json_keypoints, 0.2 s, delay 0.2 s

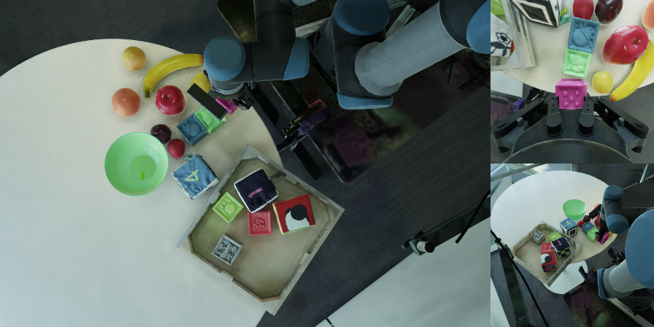R 325 -44 79, -1 0 -100, 24 -97 0, 42. Camera 461 208 1200, -6 -9 -99, -81 58 0
{"arm": {"points": [326.0, -43.7, 198.6, 317.2, -13.8, 78.7, 332.2, -73.5, 78.5]}}

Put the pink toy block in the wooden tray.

{"arm": {"points": [332.2, -26.8, 264.0, 328.7, -16.5, 144.0, 333.9, -37.4, 144.0]}}
